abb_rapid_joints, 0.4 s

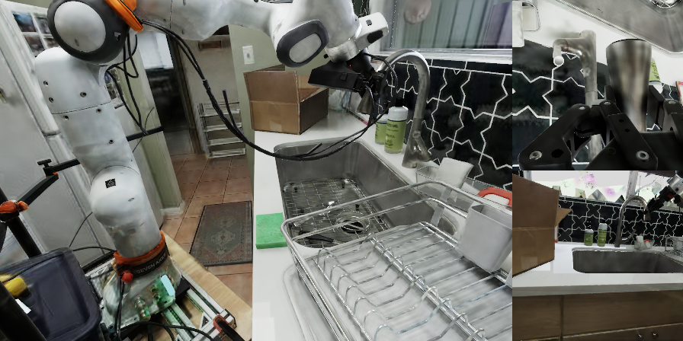R joints -17 -2 -15 -111 28 146 -36, 613 -327 528, 65 -9 -76, 22 97 6, 35. Camera -113 -626 683, 60 67 -44, 70 -70 -11
MoveAbsJ [-16.5,-1.9,-14.5,-111.5,27.6,146.1,-35.7], vmax, fine, tool0;
g_MoveTo 35.2;

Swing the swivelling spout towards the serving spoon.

MoveAbsJ [-18.8,1.4,-17.5,-105.8,35.3,136.9,-50.1], vmax, fine, tool0;
g_MoveTo 0.2;
